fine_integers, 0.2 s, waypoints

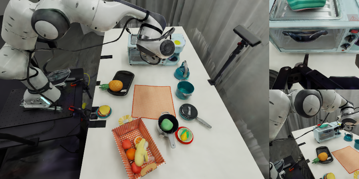R 754 87 233, 16 75 -64, 97 -22 -1, 89. Camera 463 -626 793, 12 60 -79, 98 -20 -1
75379,8679,23305,-19099,-15151,-8881,8880

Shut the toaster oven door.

75824,8886,23217,-19110,-15173,-8902,8880
